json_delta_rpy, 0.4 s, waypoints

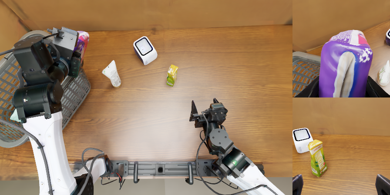R 247 -169 198, 98 9 -17, 9 -100 0, 84. L 362 294 407, 85 5 -53, -18 -91 -37, 45. Camera 28 35 899, 33 3 -94, -1 -100 -4

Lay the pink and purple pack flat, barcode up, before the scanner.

{"right": {"position": {"x": 0.0, "y": 0.2, "z": 0.3}, "rotation": {"roll": 0.0, "pitch": 0.0, "yaw": 0.1}, "grip": 0.85}, "left": {"position": {"x": -1.3, "y": -119.0, "z": -66.6}, "rotation": {"roll": 22.8, "pitch": -3.9, "yaw": -21.5}, "grip": 0.40}}
